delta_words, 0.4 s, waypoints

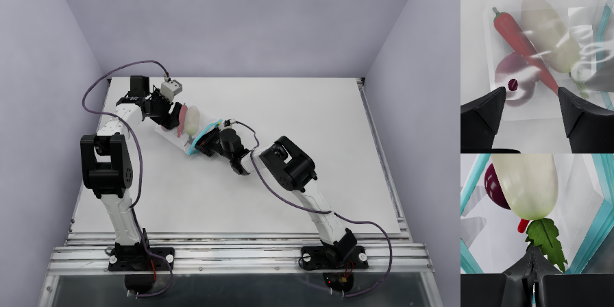R -143 929 597, -76 23 61, 22 97 -10, 0. L -219 863 655, 45 71 54, 77 -1 -64, 65. Camera 967, 0 86 50, 100 0 0

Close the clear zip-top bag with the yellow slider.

R right 5 down 14 near 3 tipnear 8 cw 3 tipright 5 L down 4 near 5 tipnear 2 open 1
